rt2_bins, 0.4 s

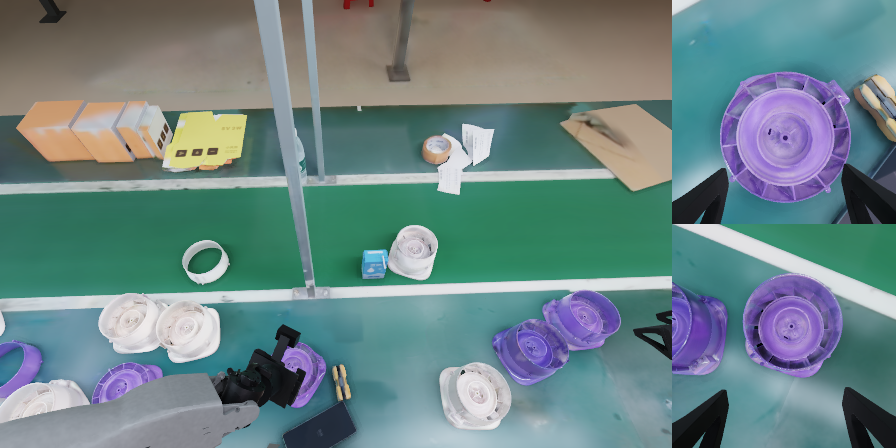R 395 -609 202, 48 24 -84, 43 -90 -1, 71. L 321 178 122, 39 -19 -90, -43 -90 0, 70. Base. Head 0 55. Camera 162 61 907, 58 1 -82, 0 -100 0

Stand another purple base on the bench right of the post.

0 128 128 128 128 128 128 52 139 127 102 129 129 131 52 128 128 128 128 128
